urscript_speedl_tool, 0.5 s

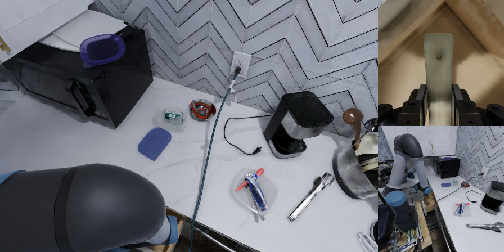R -260 923 209, -13 99 7, -38 -12 92, 21. Camera 827, 0 81 59, 100 0 0

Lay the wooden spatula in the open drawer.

speedl(in_tool([-0.015, -0.014, 0.046, 0.11, -0.07, -0.09]), a=5)
rq_move(255)
